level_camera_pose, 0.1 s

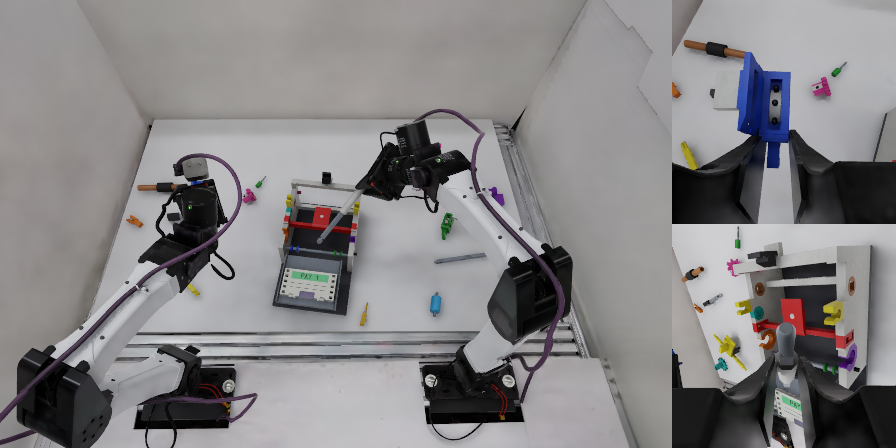R 63 721 545, -45 71 54, 74 63 -21, 16. L -285 728 507, -26 35 90, 96 2 27, 20. Camera 946, 0 85 53, 100 0 0
R516680386455571554574563479016 L429682377474535590596502527020

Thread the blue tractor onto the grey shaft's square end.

R506676397450550570562578488000 L430683377473536589596501528000
